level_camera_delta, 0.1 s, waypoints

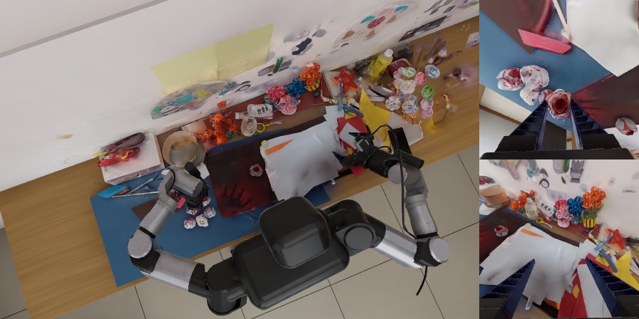R 422 1318 296, -59 59 55, 67 -3 75, 103. L -152 1433 68, 12 98 -17, 40 11 91, 42. Camera 1488, 0 99 17, 100 0 0

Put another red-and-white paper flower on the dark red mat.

L532480542536537503498
